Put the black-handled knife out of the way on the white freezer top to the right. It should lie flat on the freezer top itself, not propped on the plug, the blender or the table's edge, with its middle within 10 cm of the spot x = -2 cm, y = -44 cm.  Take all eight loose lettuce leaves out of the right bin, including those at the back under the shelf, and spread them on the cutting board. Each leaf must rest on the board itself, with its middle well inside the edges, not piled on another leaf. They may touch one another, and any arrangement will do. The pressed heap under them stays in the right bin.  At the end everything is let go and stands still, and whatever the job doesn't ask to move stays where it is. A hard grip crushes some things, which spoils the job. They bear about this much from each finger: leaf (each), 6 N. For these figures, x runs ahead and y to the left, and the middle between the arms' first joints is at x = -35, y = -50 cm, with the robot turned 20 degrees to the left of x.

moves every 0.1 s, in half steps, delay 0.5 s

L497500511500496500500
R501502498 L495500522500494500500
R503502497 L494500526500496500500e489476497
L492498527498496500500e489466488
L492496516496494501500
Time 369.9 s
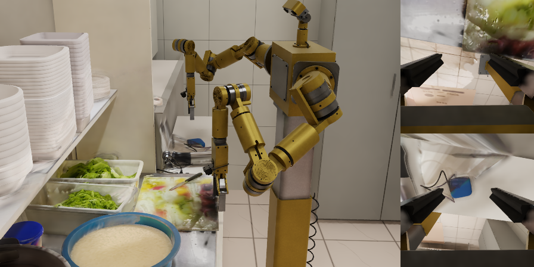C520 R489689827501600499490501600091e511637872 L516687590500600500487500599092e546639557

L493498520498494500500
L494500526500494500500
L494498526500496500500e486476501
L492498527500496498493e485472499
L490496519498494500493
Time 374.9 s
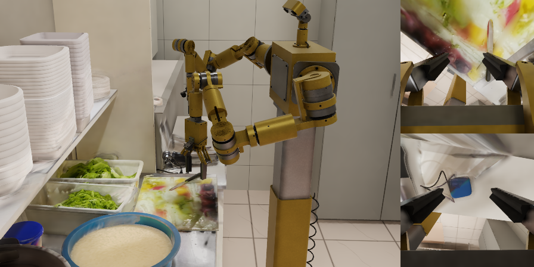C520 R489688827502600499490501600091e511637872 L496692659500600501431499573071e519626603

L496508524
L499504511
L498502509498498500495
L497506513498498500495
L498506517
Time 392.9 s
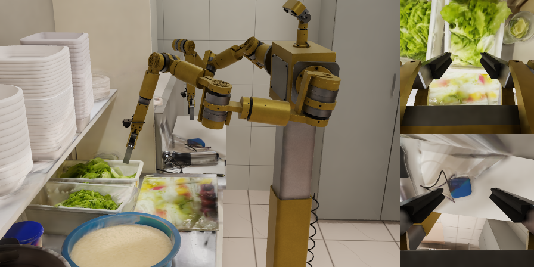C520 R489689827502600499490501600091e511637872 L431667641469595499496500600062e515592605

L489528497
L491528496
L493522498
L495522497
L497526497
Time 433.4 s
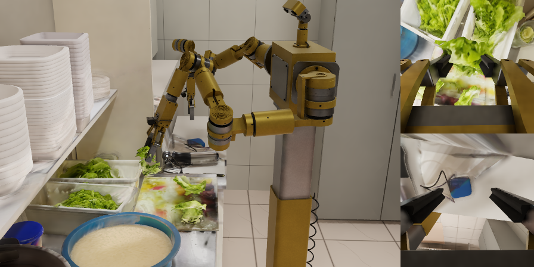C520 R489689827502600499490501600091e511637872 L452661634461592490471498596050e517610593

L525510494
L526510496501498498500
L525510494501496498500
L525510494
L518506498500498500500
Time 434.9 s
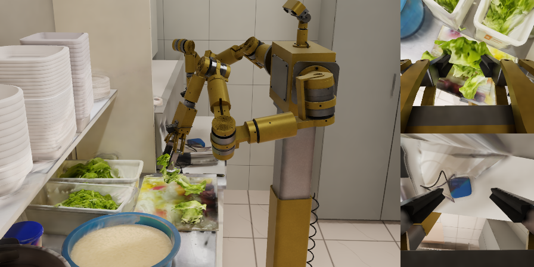C520 R489689827502600499490501600091e511637872 L470667630466593488462498592050e519617590

L526510496e505500486
L526510496502496500500e504498484
L522510490
L523512494500498498500
L525512494500496498500
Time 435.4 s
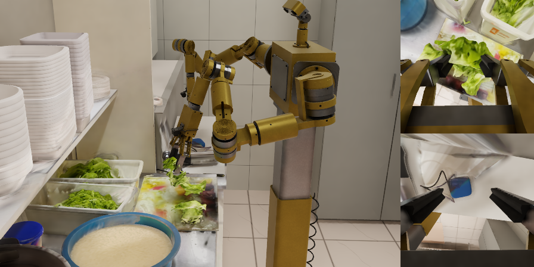C520 R489689827502600499490501600091e511637872 L477670629468594487459499591050e520620589

L518508498
L516512498501498498500e503496487
L518518498e504496483
L518518491
L519520493500496498500
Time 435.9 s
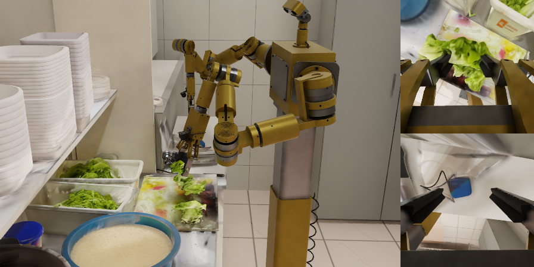C520 R489689827502600499490501600091e511637872 L484673627469594486455499589050e521621586

L519520495
L519520495
L516516496500498498500
L510520498
L504526499
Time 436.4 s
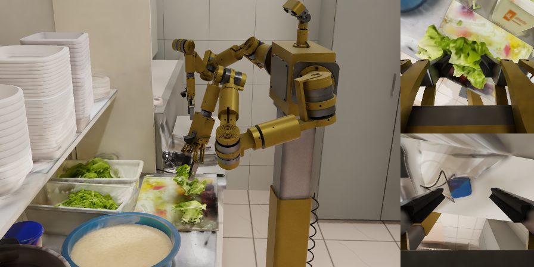C520 R489689827502600499490501600091e511637872 L488677627471595486454498589050e522622584

L506530499
L506530499
L506530499
L503520497
L501518498
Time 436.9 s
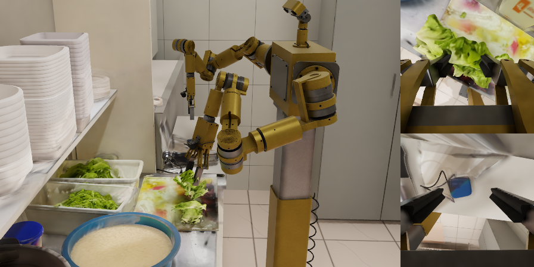C520 R489689827502600499490501600091e511637872 L492682626472595485452499588050e524626583

L500520500
L502512500500500500522
L501504498500500500522
L500500500500500500515
L500500500
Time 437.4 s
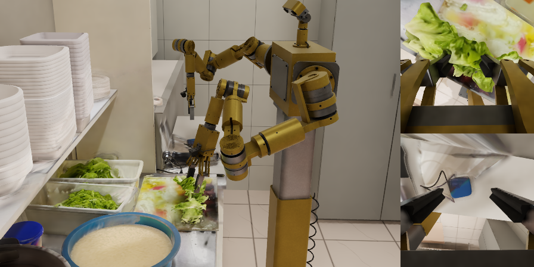C520 R489689827502600499490501600091e511637872 L492689626472595485452499588050e526630581

L500482500e496502509
L502464500e491492513
L501442506
L497422503
L462426520503512505500
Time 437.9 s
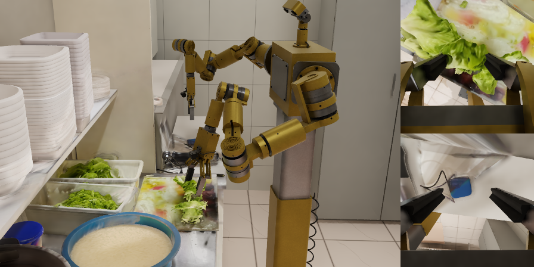C520 R489689827502600499490501600091e511637872 L492690626472595485452499588071e526630582

L431438538505524511500
L425444537503526512500
L424444535502528510500e489454499
L424444535504526509500e491458498
L424442533504524509500
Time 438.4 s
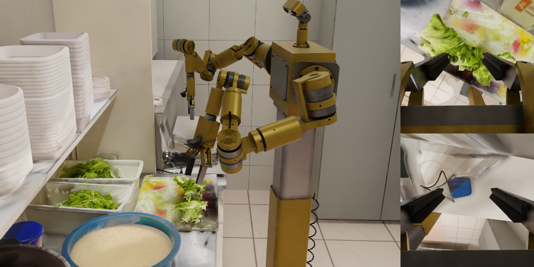C520 R489689827502600499490501600091e511637872 L492678626472595486454500589071e523625584

L426444535504526509500
L426444535502526510500
L426444535502526510500
L425442537504526509500
L424444535504526509500
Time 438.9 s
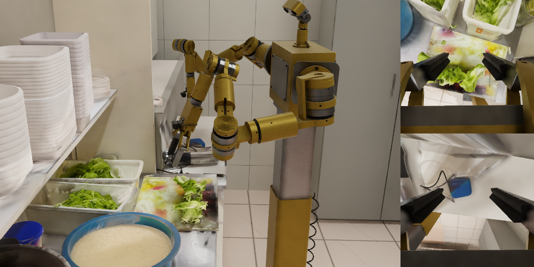C520 R489689827502600499490501600091e511637872 L470662637461592499482493598071e519614585

L426444535504526509500
L459466518503512505500
L491488504
hold
hold
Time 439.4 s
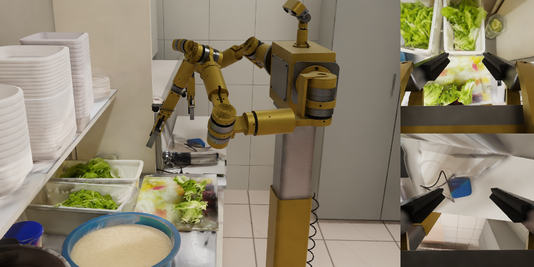C520 R489689827502600499490501600091e511637872 L450647647455588514510490599071e518605587

L492508502500500500485
L483516504500500500485
L480520503500500500489
L482522502
L486518503
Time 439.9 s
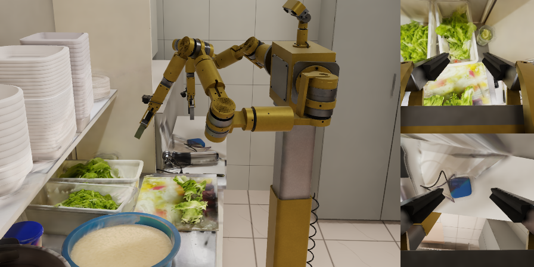C520 R489689827502600499490501600091e511637872 L444643649453587518516489598071e517602589

L484518504
L480520503
L482522502
L483520504
L481520505
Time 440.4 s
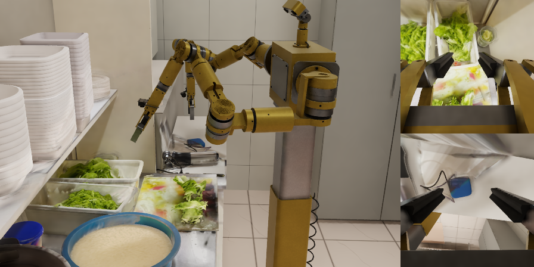C520 R489689827502600499490501600091e511637872 L440647650453586518516489598055e517604590

L480522503
L482522502
L484518504
L484518504
L483520504
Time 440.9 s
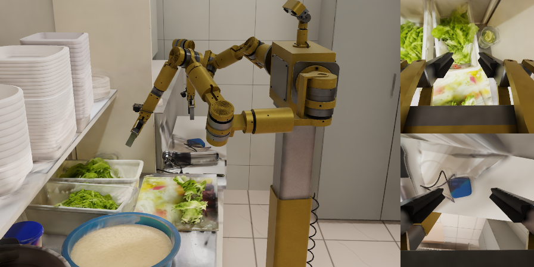C520 R489689827502600499490501600091e511637872 L435652651453586518516489598055e517605591

L482522502
L482520502
L481520505
L481520505
L483520504
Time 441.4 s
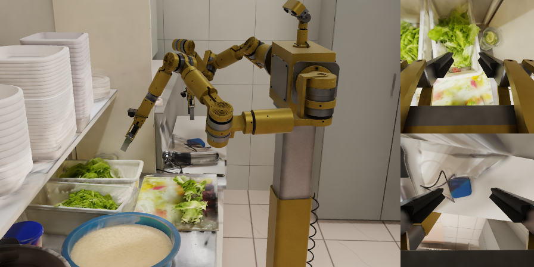C520 R489689827502600499490501600091e511637872 L429657652453586518516489598055e516607594

L484518504
L484518504
L483520504
L480522503
L481520505
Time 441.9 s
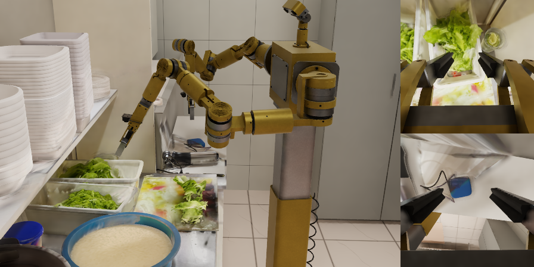C520 R489689827502600499490501600091e511637872 L425662653453586518516489598055e516608597

L483520504
L483520504
L483520504
L485518506
L489522505
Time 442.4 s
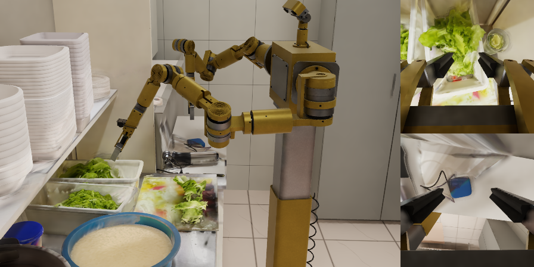C520 R489689827502600499490501600091e511637872 L419667653453586517516489598055e516609601

L489524505
L489526505
L489526505
L491528504
L491526504
